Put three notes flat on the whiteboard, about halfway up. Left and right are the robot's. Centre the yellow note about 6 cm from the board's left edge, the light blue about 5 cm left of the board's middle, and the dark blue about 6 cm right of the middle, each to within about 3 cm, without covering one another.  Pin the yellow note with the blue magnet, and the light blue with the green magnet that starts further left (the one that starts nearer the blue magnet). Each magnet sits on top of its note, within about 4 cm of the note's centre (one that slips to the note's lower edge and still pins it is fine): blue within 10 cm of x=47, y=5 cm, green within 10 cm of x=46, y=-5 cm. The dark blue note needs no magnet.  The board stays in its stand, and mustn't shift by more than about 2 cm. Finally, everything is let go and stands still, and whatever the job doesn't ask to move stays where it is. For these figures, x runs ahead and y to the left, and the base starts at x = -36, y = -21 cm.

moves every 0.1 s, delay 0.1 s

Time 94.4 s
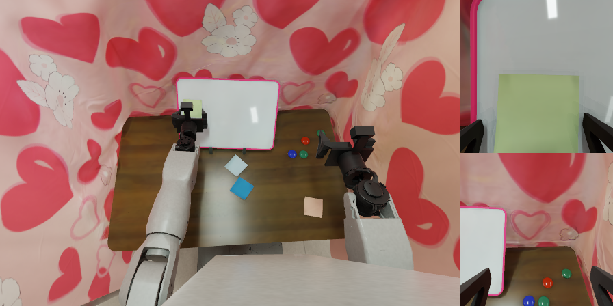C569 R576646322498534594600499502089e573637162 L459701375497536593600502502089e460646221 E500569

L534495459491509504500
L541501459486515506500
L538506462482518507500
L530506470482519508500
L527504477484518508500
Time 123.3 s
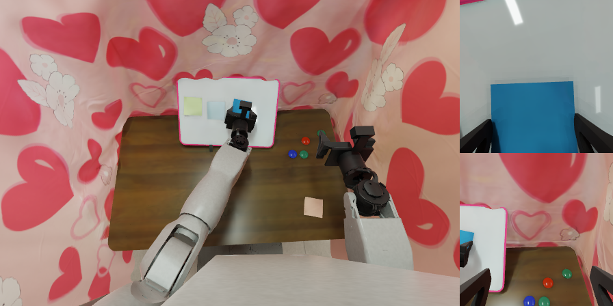C569 R576646322498534594600499502089e573637162 L511703376509535593598512486073e470644231 E500569

L507504491
L506504496e495499503
L507500500e496498504
L506494503
L506491504
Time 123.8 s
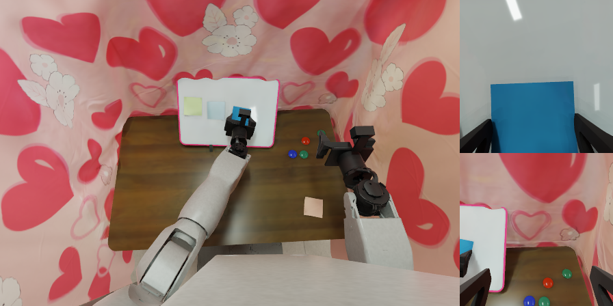C569 R576646322498534594600499502089e573637162 L511708372509536593598512486073e468645229 E500569

L506491503
L506491503
L505494502
L505495501
L503497500
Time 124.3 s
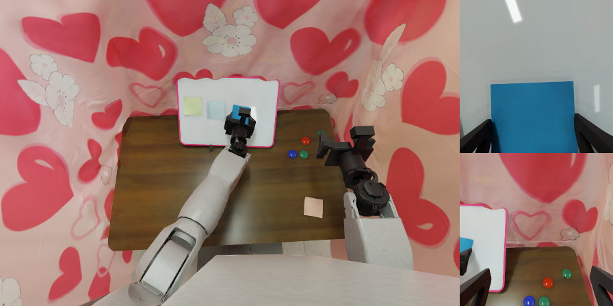C569 R576646322498534594600499502089e573637162 L511707373509535593598512486073e468645229 E500569

L502498500
L502499499
hold
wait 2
L500499500500500500518
L500499500500500500518
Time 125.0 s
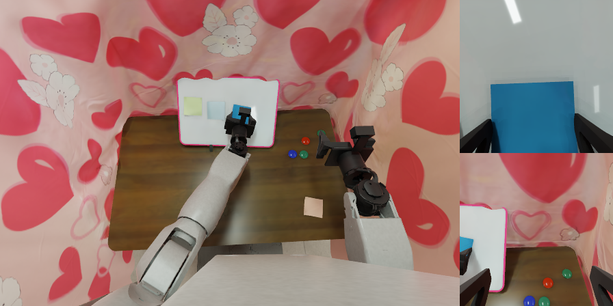C569 R576646322498534594600499502089e573637162 L511706373509535593598512486075e468645229 E500569

L500499500500500500512
hold
hold
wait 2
L494491494
L487483488
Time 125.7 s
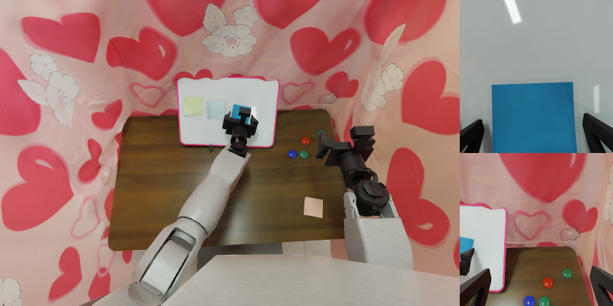C569 R576646322498534594600499502089e573637162 L511705373509535593598512486089e467645228 E500569

L469479486500498499500
L449485486498496499500
L434489492498495498500
L431488497499494497500
L433490501499494497500
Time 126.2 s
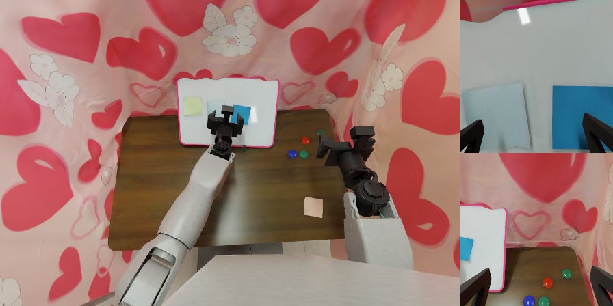C569 R576646322498534594600499502089e573637162 L492696369506535594599508490089e456646219 E500569

L438492504499495497500
L446497507499496497500
L452499508499497498500
L467503510
L477507511
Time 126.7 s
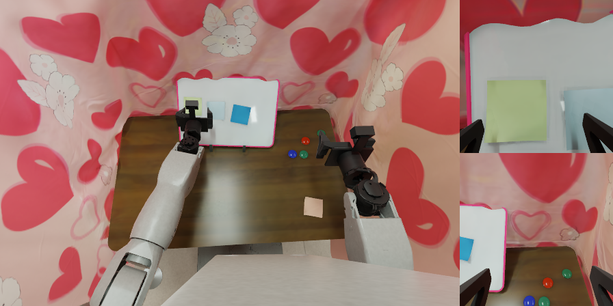C569 R576646322498534594600499502089e573637162 L465694372501536593600502498089e446646217 E500569

L488503509
L495499505e504499503
L500498501e505500500
hold
L502499500
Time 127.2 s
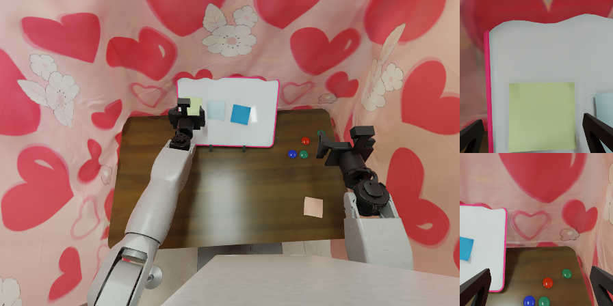C569 R576646322498534594600499502089e573637162 L458695375501535593600503498089e444645220 E500569

hold
hold
hold
L503503504501500501500
L505507509
L506509510
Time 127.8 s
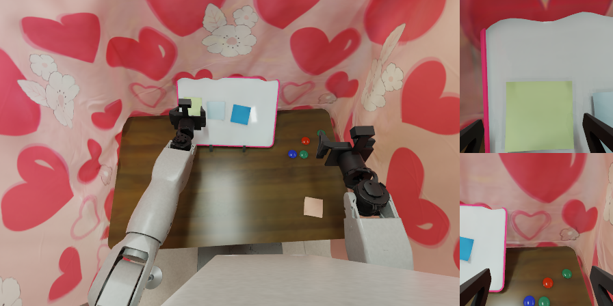C569 R576646322498534594600499502089e573637162 L459697375501535594600504498089e445645221 E500569

L504505512
L501501508
L500498504
L500497501
hold
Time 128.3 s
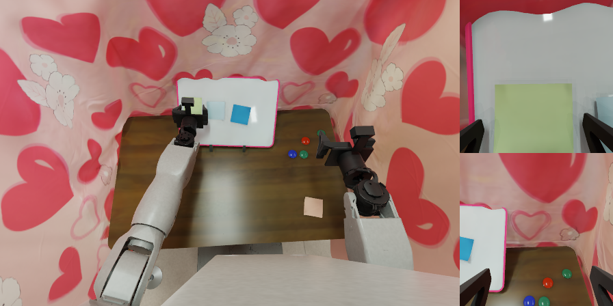C569 R576646322498534594600499502089e573637162 L461699378500535594600504498089e447645225 E500569

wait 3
L500501502500501501500
L499503504
L499504505
L498501506
L500499505
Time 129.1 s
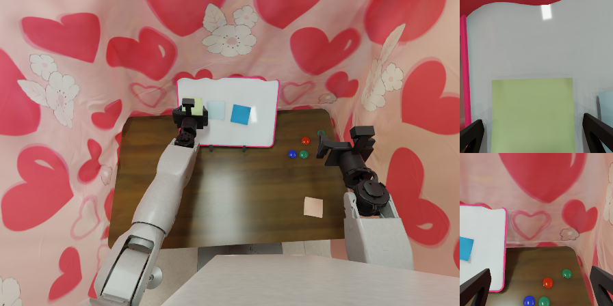C569 R576646322498534594600499502089e573637162 L460701379501535594600505497089e447644226 E500569

L501499504
L502500502500501500495
L501500501500501500495
L501499501500501500490
L499500500500500500490
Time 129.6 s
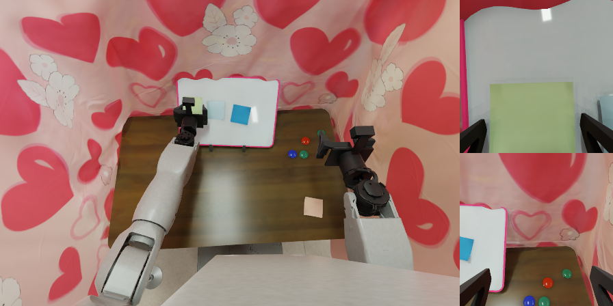C569 R576646322498534594600499502089e573637162 L461701380502535594600505497083e447644227 E500569

L499499500500500500490
L499499501500500500490
L499499501500500500490
L499499501500500500495
L499498500500500500495
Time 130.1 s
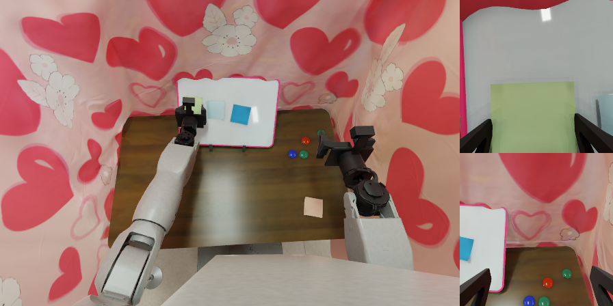C569 R576646322498534594600499502089e573637162 L461701380502535594600505496073e447644227 E500569

L500499500500500500495
L500499500500500500505
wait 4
L500496495
L500494491
L499500486
L497511482
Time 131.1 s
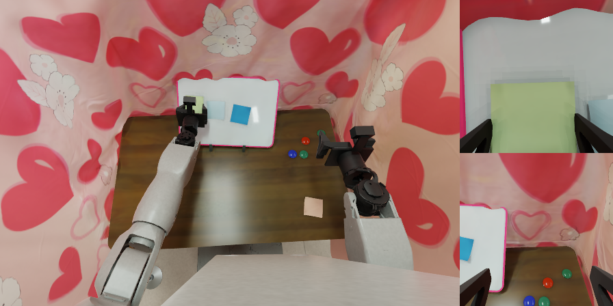C569 R576646322498534594600499502089e573637162 L463699379503534594600504496073e447645226 E500569

L495516486
L495514493
L497507498
hold
L501495502
